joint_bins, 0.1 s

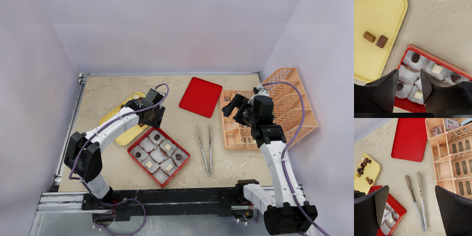R joints 2 57 59 -35 -5 28, 309 -261 251, 82 11 -56, -17 -89 -42, 87. L joints -36 98 80 -45 -9 -15, 328 94 133, 45 -13 -88, -31 -95 -2, 43. Camera -144 10 979, 51 -3 -86, -3 -100 2

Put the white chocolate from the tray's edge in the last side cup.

128 128 128 128 128 128 255 139 140 140 124 120 113 129
